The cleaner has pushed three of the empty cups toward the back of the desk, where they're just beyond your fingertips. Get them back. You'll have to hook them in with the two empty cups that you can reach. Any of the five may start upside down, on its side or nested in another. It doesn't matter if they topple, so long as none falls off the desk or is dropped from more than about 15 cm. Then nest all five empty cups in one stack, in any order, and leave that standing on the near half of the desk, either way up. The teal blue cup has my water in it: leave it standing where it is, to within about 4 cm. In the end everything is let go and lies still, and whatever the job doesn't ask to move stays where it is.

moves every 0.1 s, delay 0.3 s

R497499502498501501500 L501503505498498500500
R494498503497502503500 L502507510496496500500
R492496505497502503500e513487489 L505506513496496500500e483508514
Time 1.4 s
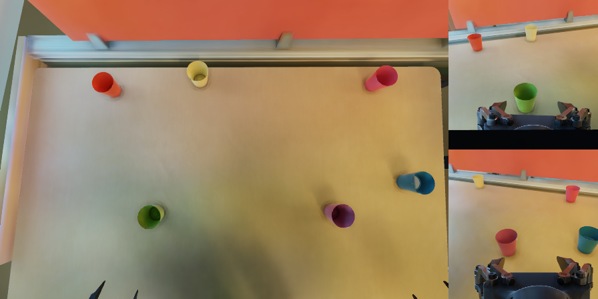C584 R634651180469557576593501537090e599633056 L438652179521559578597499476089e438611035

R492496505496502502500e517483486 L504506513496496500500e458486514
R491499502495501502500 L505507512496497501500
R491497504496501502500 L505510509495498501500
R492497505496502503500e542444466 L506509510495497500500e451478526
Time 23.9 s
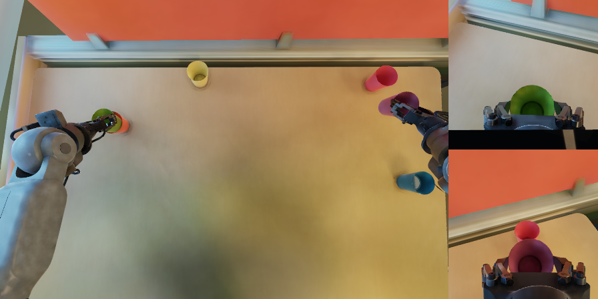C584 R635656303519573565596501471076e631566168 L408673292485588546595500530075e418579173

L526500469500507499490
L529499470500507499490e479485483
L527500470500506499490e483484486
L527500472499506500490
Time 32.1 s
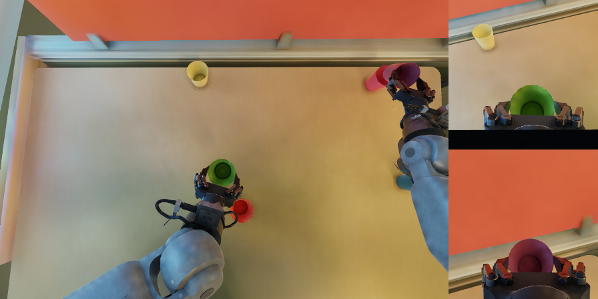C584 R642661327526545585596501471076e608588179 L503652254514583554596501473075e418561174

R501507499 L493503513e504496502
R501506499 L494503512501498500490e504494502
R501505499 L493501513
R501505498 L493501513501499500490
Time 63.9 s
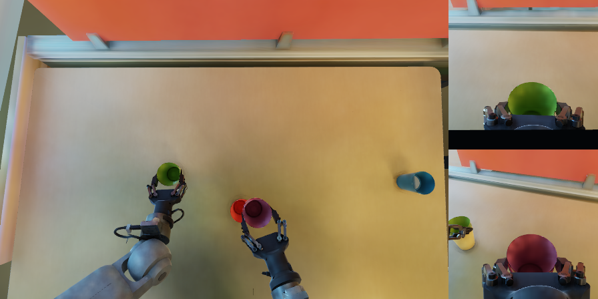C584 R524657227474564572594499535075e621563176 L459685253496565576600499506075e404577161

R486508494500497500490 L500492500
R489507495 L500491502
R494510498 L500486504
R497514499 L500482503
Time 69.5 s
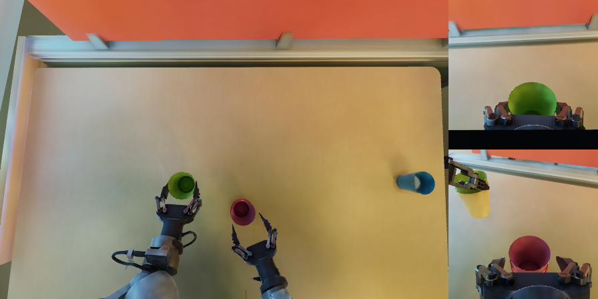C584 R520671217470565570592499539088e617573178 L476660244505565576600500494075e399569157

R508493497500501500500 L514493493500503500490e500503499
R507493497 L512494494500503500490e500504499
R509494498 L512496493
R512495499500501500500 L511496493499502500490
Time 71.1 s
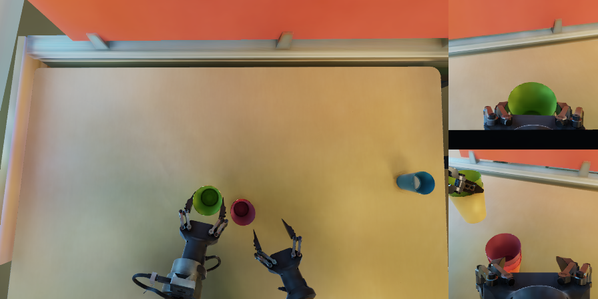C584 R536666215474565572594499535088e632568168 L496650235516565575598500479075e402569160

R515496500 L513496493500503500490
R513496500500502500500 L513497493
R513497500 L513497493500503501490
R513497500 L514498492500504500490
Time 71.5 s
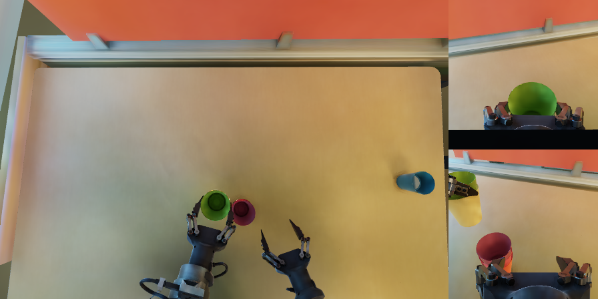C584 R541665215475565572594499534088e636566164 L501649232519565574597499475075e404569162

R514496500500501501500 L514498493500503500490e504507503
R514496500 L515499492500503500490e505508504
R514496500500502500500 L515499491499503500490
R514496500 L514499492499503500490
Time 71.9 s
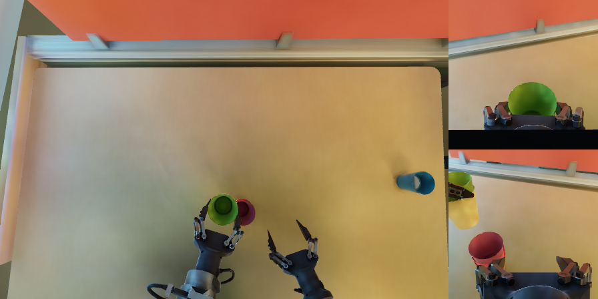C584 R546664215476565572595500532088e640565160 L506647230522565573596500472075e405569164

R513496500 L514499493500503500490
R513497500500502500500 L513499493
R514496500 L512502493500502500490
R514496499 L512505493499503500490
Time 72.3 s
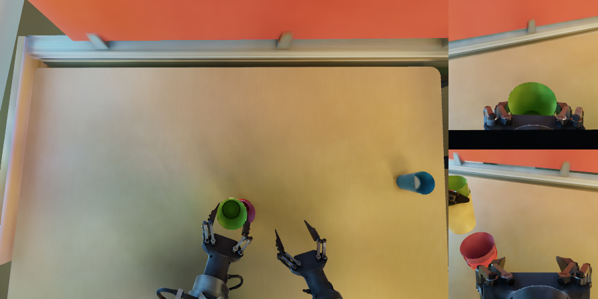C584 R551663215477565572595499531088e643563155 L511647228525565572595499468075e408571166

R516496500501502500500 L511507493499503500490
R517496500 L510508493500503501490e505510503
R516496499500502501500e512500478 L509508494e505511503
R516496500 L510507494499502500490
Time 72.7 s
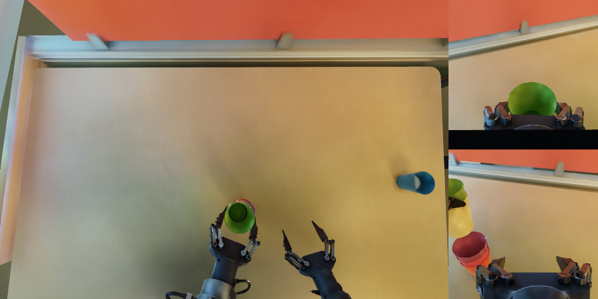C584 R557662216479565573596499529088e647562149 L516647225527565571594499465075e410572168

R513496500 L507510497
R510496500500502500500 L502515499
R507497500 L499518499
R507497500 L499518499
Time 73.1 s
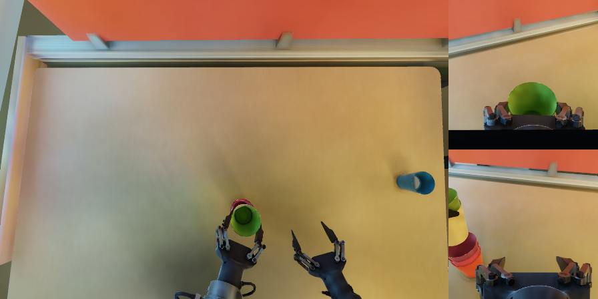C584 R563661216480565574596499527088e651562143 L520649224529564571593499462075e412575169

R505498500 L500513499
R503498500 L500513498
L501513499e502512499
L500516499e502513498
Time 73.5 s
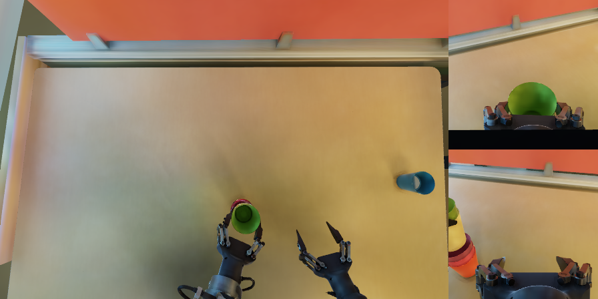C584 R565661216481565574597499526088e653561140 L520655224529565570593499462075e413578169

R499498500 L500514499
R499498500 L500511500
L500511499
L500508499
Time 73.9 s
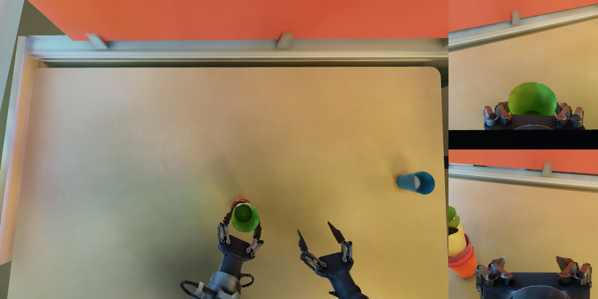C584 R566661216481565574597499526088e653561139 L520659224529565571593499462075e413581168

L500507498
L500508499
L500509499
L500509499
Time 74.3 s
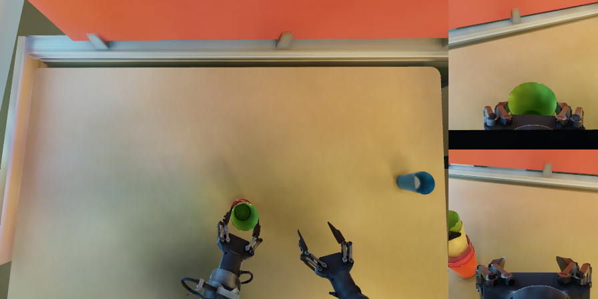C584 R565660216481565574597499526088e653561139 L520662224529565571593499462075e413582168

L501508498
L500508498
L500508499
L500508499
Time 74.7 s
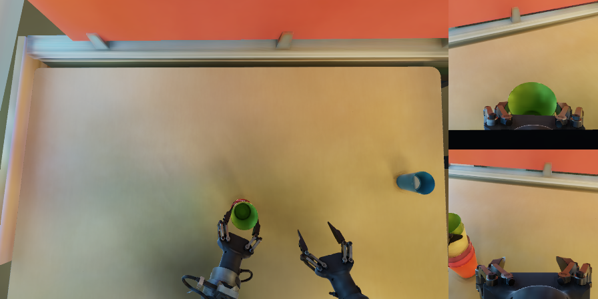C584 R565660216481565574597499526088e653561139 L520664224529565571593499462075e414583169

L500507499
L500507499
L500507499e501508498
L500508498e501509498
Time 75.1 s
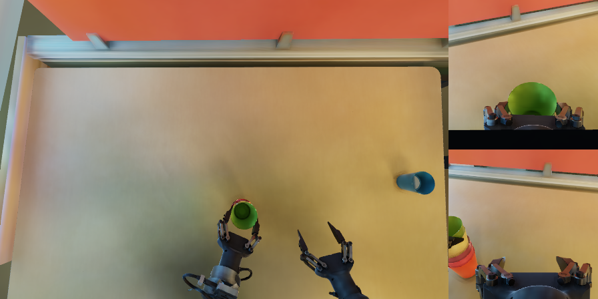C584 R565660216481565574597499526088e653561139 L520666224529565570593499462075e414585168

L500507499
L499505500500499500515
L500504500500500500515
L500503499500500501513
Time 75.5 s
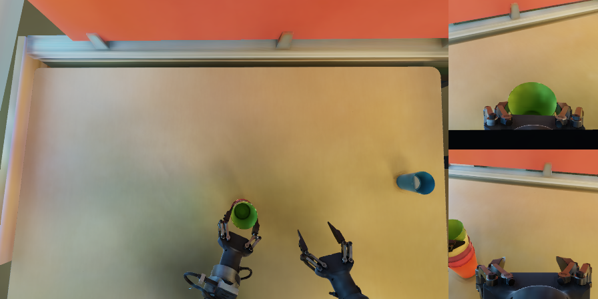C584 R565660216481565574597499526088e653561139 L520668223529565570593499462075e414586168

L500503499
L501503498
L500503499
L499503499
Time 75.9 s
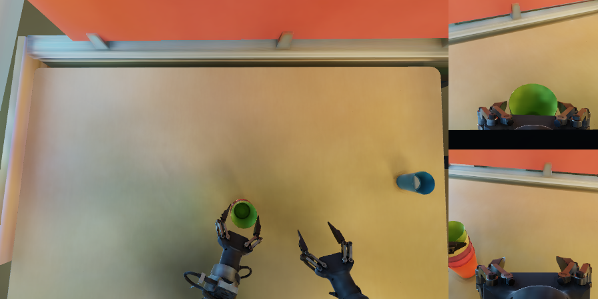C584 R565660216481565574597499526088e653561139 L520669224529564571593500463089e415587168

hold
hold
hold
hold
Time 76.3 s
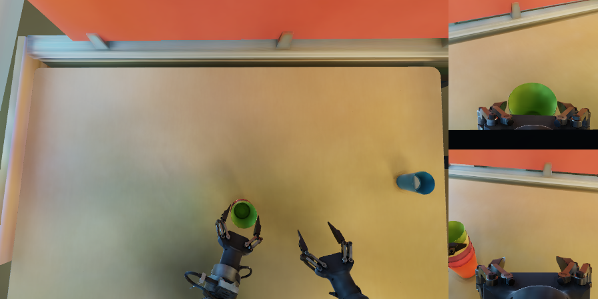C584 R565660216481565574597499526088e653561139 L520669223529565571593500462089e415587168

L499495497
L498491494
L495481487
L492473482
L487467481
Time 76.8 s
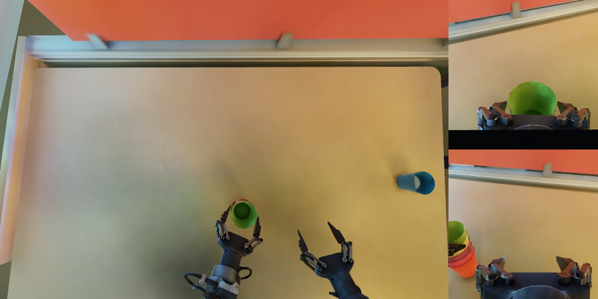C584 R565660216481565574597499526088e653561139 L519668222528565571593500463089e413586167

L482466481e471489477
L478471486e470490473
L478477489
L487486495
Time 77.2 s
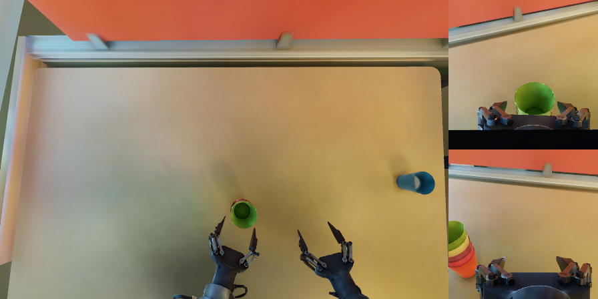C584 R565660216481565574597499526088e653561139 L513657215528565571593501463089e407582162

L497493499
L502498500
L501498500
L501498500
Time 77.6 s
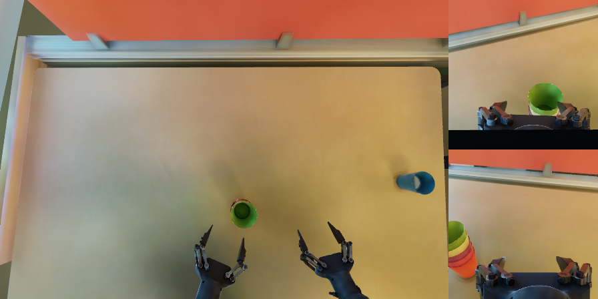C584 R565660216481565574597499526088e653561139 L507652212528565571593500463089e400579155

hold
hold
hold
hold
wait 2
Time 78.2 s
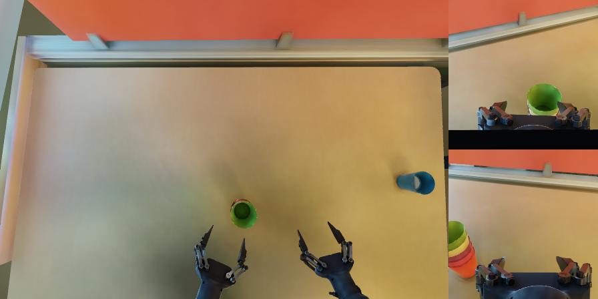C584 R565660216481565574597499526088e653561139 L508651212528565571593500462089e400579156

hold
hold
hold
hold
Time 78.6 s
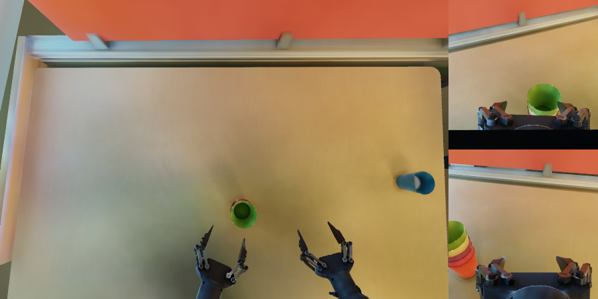C584 R565660216481565574597499526088e653561139 L508651212529565571593500462089e400579156

hold
hold
hold
hold
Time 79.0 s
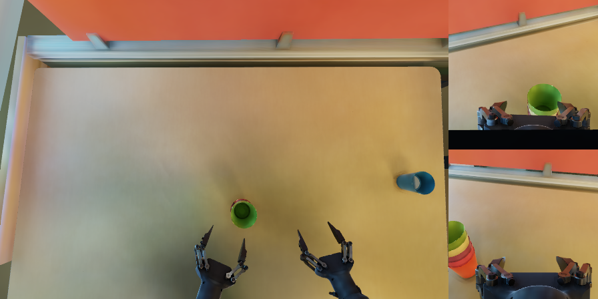C584 R565660216481565574597499526088e653561139 L508651212529565571593500462089e400579155

done
